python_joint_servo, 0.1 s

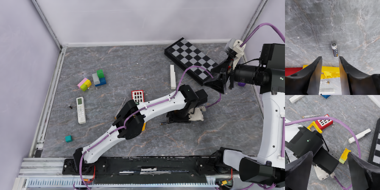R joints -11 68 90 -71 -62 -43, 244 -207 369, 47 81 -35, 86 -50 -2, 62. L joints -65 147 137 -83 -3 27, 216 -91 44, 3 7 -100, -100 3 -3, 28. Camera -164 13 955, 49 3 -87, 0 -100 -3
right.servo_j([-0.184, 1.184, 1.570, -1.232, -1.082, -0.758])
right.gripper.move(0.062)
left.servo_j([-1.130, 2.567, 2.390, -1.447, -0.061, 0.466])
left.gripper.move(0.028)

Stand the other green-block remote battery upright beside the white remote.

left.servo_j([-1.142, 2.577, 2.418, -1.502, -0.061, 0.472])
